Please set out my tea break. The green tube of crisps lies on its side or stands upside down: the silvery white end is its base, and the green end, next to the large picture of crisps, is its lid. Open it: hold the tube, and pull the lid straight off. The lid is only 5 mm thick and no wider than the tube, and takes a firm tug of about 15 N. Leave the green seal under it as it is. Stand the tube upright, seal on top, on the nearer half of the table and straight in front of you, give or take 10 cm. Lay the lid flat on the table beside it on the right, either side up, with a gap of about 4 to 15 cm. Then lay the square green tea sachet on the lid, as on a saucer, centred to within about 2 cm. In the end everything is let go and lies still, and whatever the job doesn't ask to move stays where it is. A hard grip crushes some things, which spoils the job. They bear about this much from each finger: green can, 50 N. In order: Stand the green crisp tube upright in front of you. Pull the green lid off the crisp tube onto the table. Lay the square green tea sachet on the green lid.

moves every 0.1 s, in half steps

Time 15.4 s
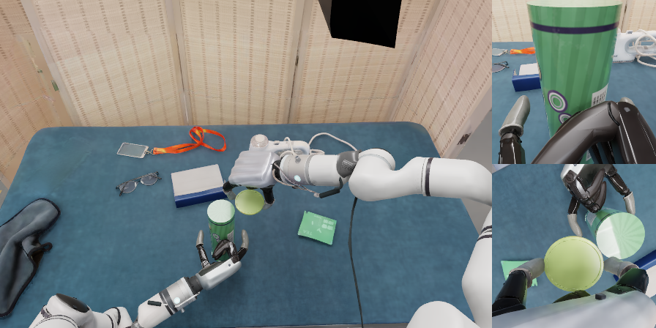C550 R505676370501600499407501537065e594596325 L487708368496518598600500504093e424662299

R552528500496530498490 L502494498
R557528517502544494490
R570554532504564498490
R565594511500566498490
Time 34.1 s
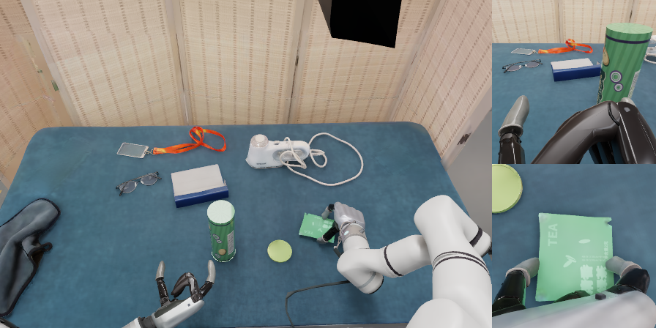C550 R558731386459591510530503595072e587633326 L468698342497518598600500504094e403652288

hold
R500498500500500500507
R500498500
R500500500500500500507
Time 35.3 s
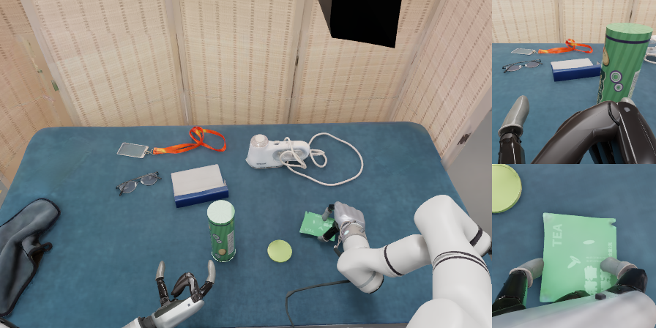C550 R558731387459591510530503595061e587633326 L468698342497518598600500504094e403652288

hold
R500500500500500500507
hold
hold
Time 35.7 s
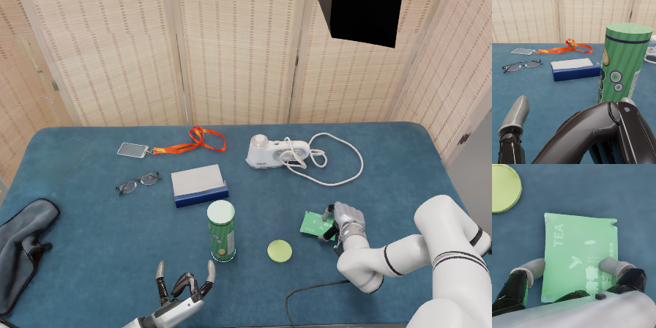C550 R558731387459591510530503595058e587633327 L468698342497518598600500504094e403652288

hold
hold
R500498500500500500540
R500496500500500500540
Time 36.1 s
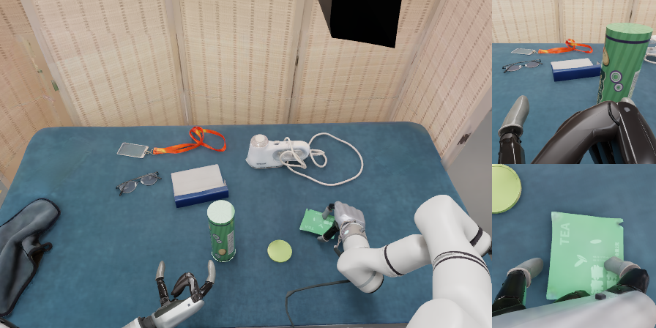C550 R558731387459591510530503595078e587633327 L468698342497518598600500504094e403652288

R500494498500500500525
R500492500500500500509
R500488504500500500505
R495484508
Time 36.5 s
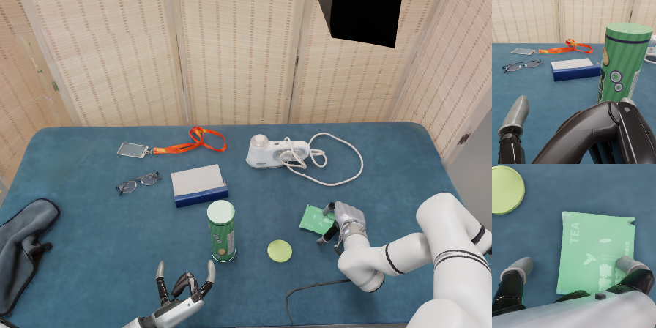C550 R558730386459591509530504595092e587632327 L468698342497518598600500504094e403652288

R487482513
R483482517
R480488519
R481494517
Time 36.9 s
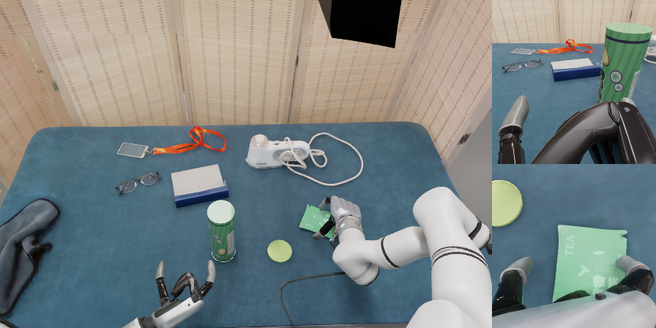C550 R555727389459591509530504595092e585630328 L468698342497518598600500504094e403652288

R487498509
R494498504
hold
hold
R505500518502510500500
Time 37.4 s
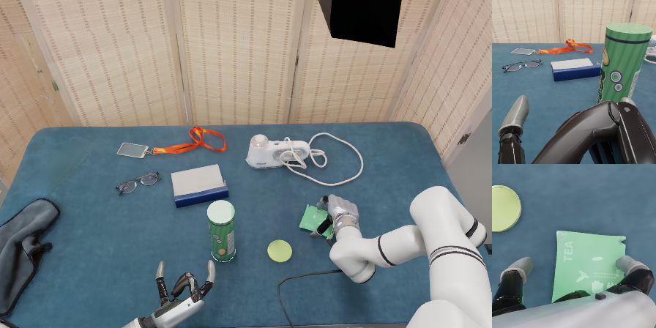C550 R554727390459591510531504595092e584630329 L468698342497518598600500504094e403652288

R509500535502518500500
R504504522500512500500
R500508506
R498514498
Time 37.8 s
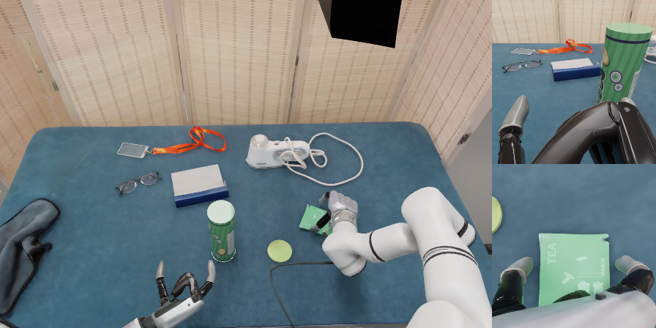C550 R555728394460591513537503593092e581632329 L468698342497518598600500504094e403652288

R500516498
R500518496
R500518496
R500514498
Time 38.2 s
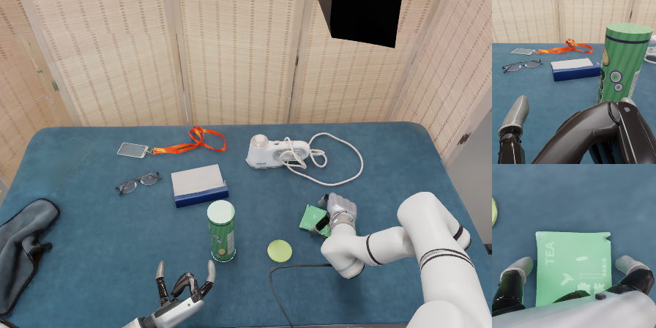C550 R555731394460591513537503593092e580634329 L468698342497518598600500504094e403652288

R500512498
R502508498
R502508498
R502508496
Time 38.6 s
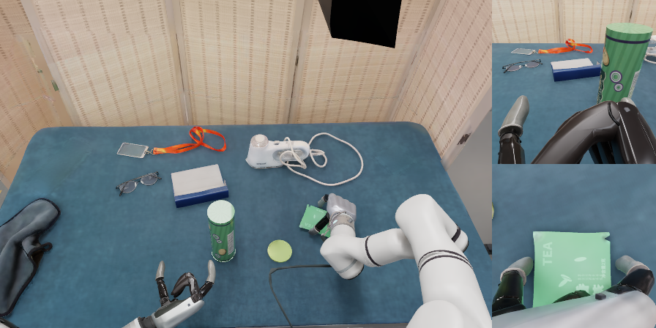C550 R555732395460591514537502593092e580635328 L468698342497518598600500504094e403652288

R500510494
R500508494
R501508492
R501508492
R501508492
R501508492
R501508492
R501508492
R501508492
R501508492
R501508492
R501508492
R501508492
R501508492
R500506494
R500502496
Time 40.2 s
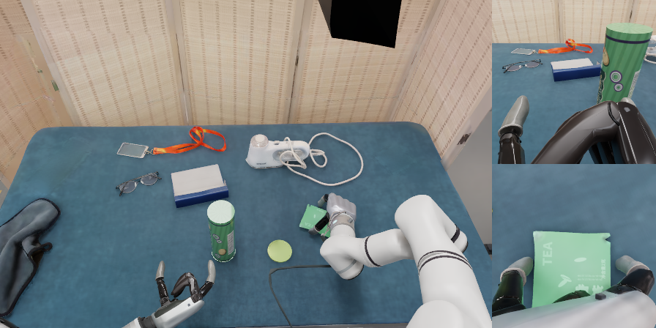C550 R555732395460591514537502593092e579636328 L468698342497518598600500504094e403652288

R500502496498500500495
R500504496498500500495
R500504496498500500495
R500504496498500500495
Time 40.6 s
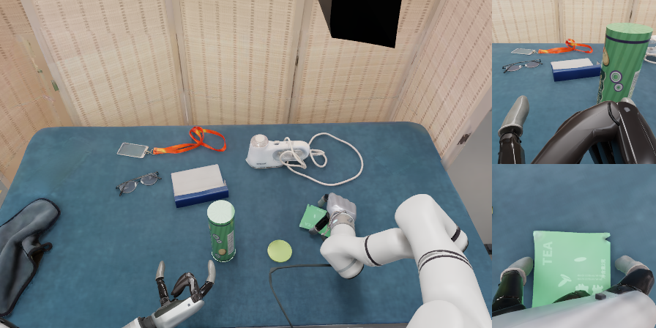C550 R555732395460591514537502593090e579635328 L468698342497518598600500504094e403652288

R500504496498500502495
R498504494498500502495
R498504494500500500495
R498504494500500500495
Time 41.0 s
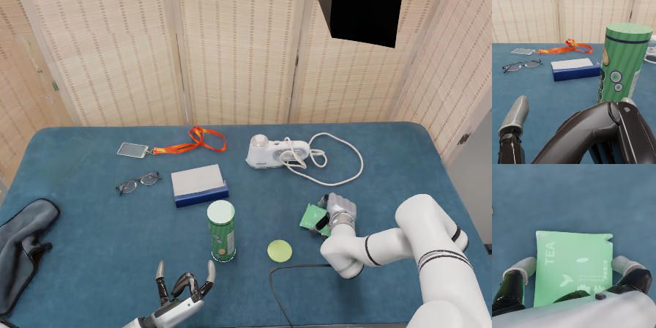C550 R555732395460591514537502593082e579635328 L468698342497518598600500504094e403652288

R498504496498500500495
R498504496498500500495
R498504496498500502495
R498504496498500502495
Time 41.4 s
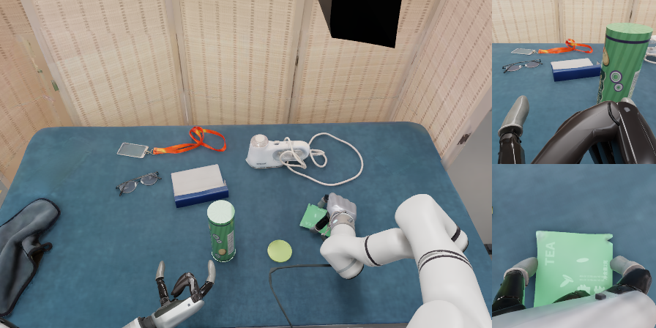C550 R555732395460591514537502593080e579635328 L468698342497518598600500504094e403652288

R498504496498500502495
R498504496500500500507
R498504496
R498504496
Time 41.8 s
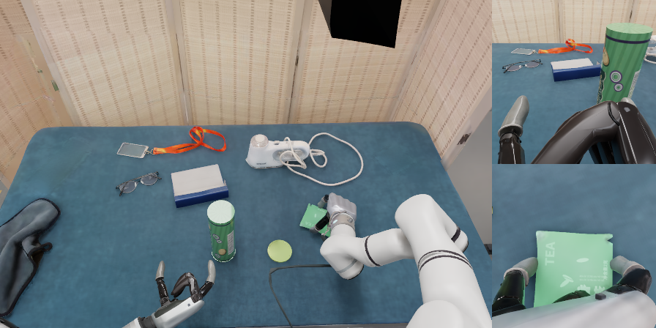C550 R555732395460591514537502593080e579635328 L468698342497518598600500504094e403652288

R498504496
R498504496
R498504496
R498504496
R498504496
R498504496
R498504496
R498504496
R498504496
R498504496
R498500496
R498498496
R500494498
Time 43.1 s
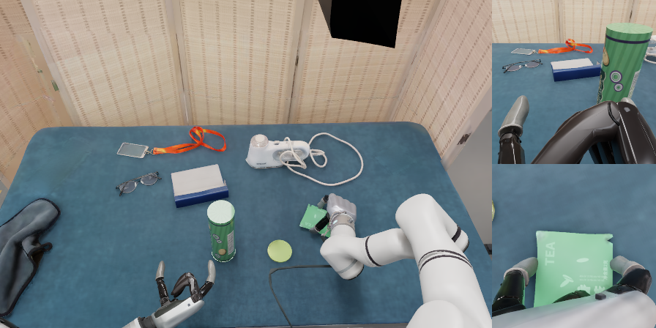C550 R555732395460591514537503593080e580635328 L468698342497518598600500504094e403652288

R500492500
R502492502
R502492506
R502494506
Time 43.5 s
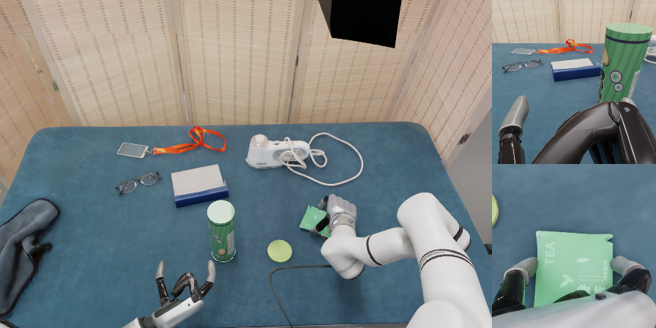C550 R555732394460591512537504593080e580635329 L468698342497518598600500504094e403652288

R502494506
R501494508
R501494508
R502494506
R500494504
R500496504
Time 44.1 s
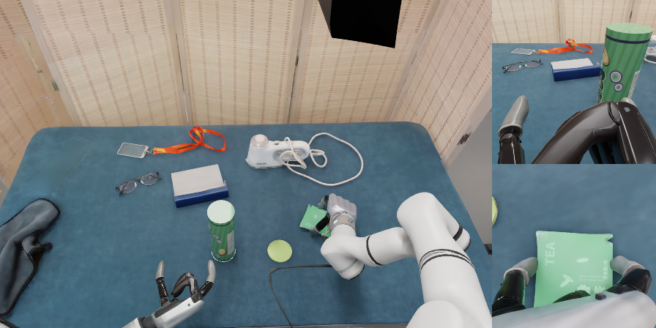C550 R555731394460591513537503593080e580634329 L468698342497518598600500504094e403652288

R500496504
R502498502
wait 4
R496478496
R491458493
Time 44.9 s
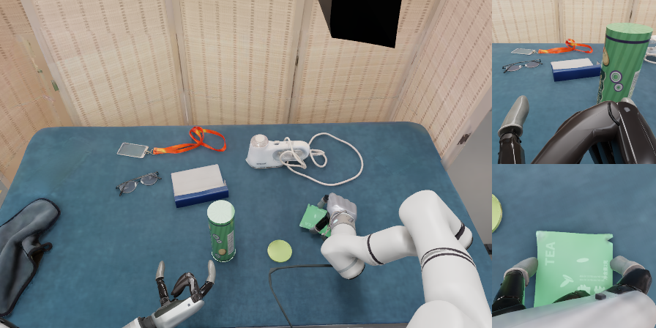C550 R554728393460591513537503593080e580633329 L468698342497518598600500504094e403652288

R464462475
R440478453
R417496435
R417498435
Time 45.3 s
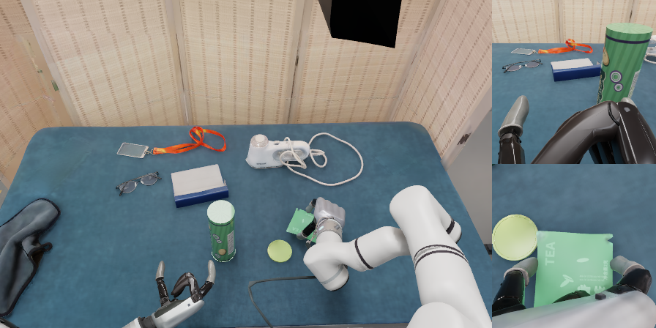C550 R544724386460591514537502593080e576632331 L468698342497518598600500504094e403652288

R415500433
R415500431
R430508444
R446518454
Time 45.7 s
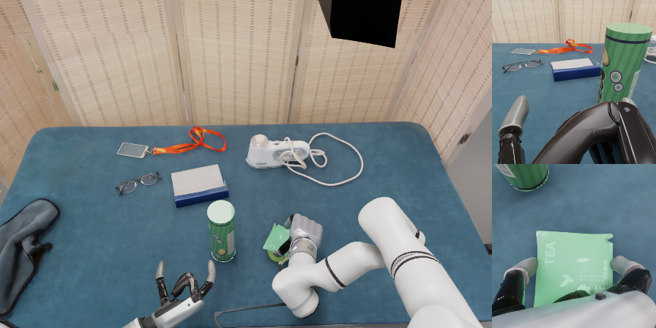C550 R527725372460591514537502593080e564640329 L468698342497518598600500504094e403652288

R472522476
R483526487
R494524496
R494524494
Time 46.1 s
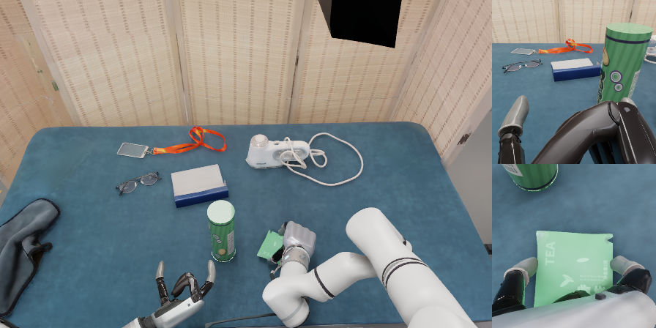C550 R524729370460591514537502593080e560644327 L468698342497518598600500504094e403652288

R498514498
R498506498
hold
hold
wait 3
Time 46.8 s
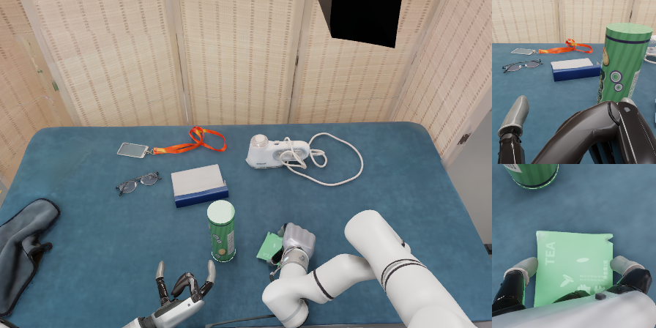C550 R524731370460591514537503593080e560645327 L468698342497518598600500504094e403652288

R500500500498500500522
R500500500498500500522
R500500500500500500512
hold
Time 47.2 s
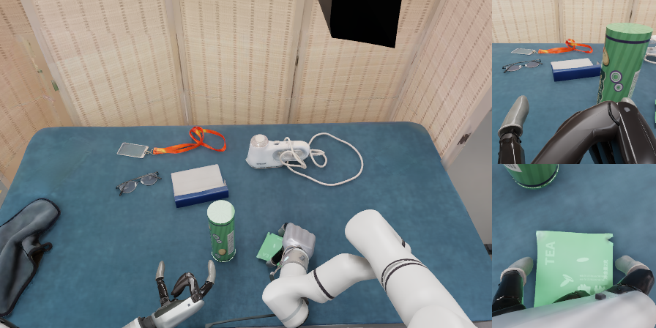C550 R524731369460591513537503593092e560644327 L468698342497518598600500504094e403652288

hold
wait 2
R502474500
R502450500
R517422517
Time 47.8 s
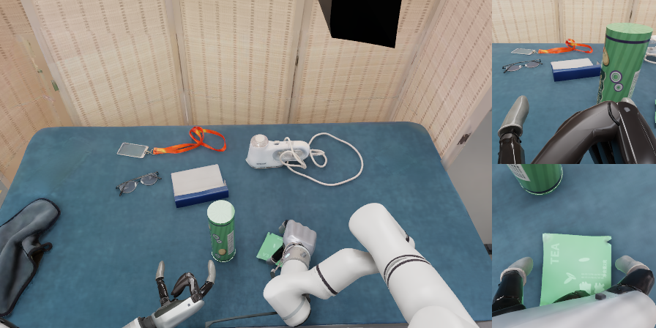C550 R524724369460591512537504593092e562640329 L468698342497518598600500504094e403652288

R532410525
R555408542
R564418547
R566430547
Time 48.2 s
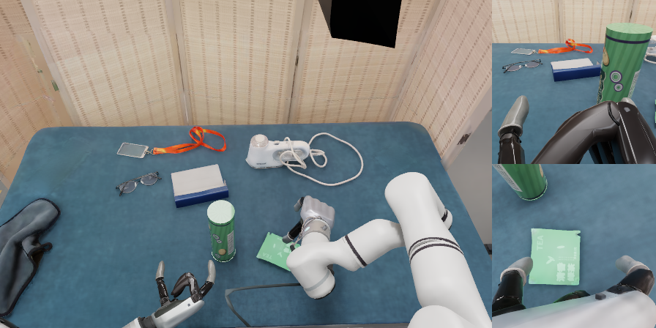C550 R534707377460591513537503593092e573626333 L468698342497518598600500504094e403652288

R561438541
R546454530
R534466523
R513484509
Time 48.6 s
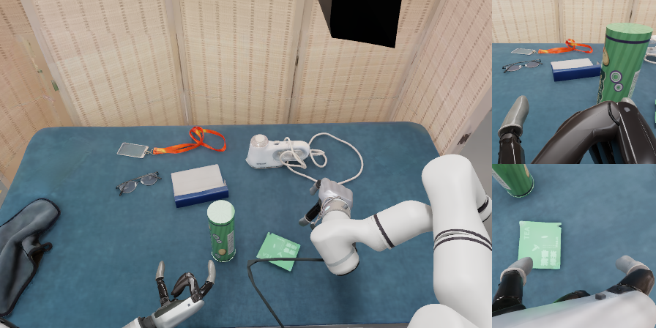C550 R542699382460591513537503593092e582616333 L468698342497518598600500504094e403652288

R506494504
hold
hold
hold
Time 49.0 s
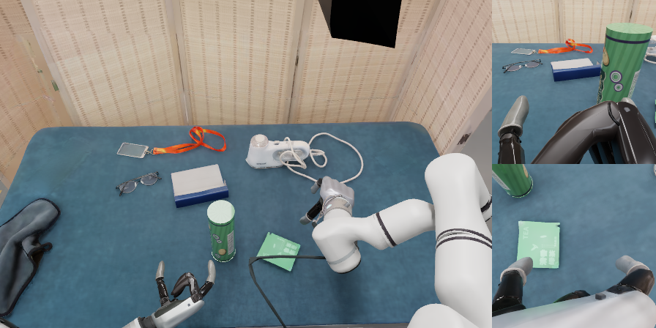C550 R543698383460591513537503593092e583615333 L468698342497518598600500504094e403652288

hold
hold
hold
hold
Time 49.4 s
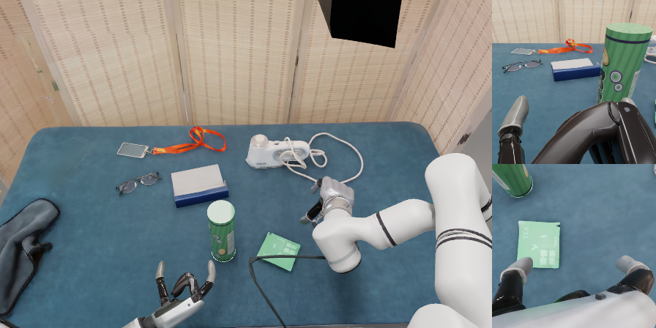C550 R543698383460591513537503593092e583615333 L468698342497518598600500504095e403652288

hold
hold
hold
hold
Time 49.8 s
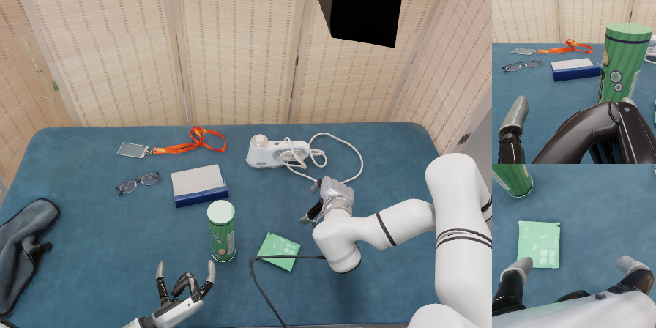C550 R543698383460591513537503593092e583615333 L468698342497518598600500504095e403652288

hold
hold
hold
hold
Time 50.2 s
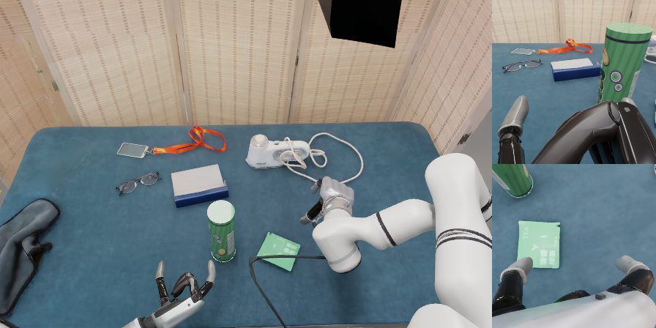C550 R543698383460591513537503593092e583615333 L468698342497518598600500504095e403652288

done
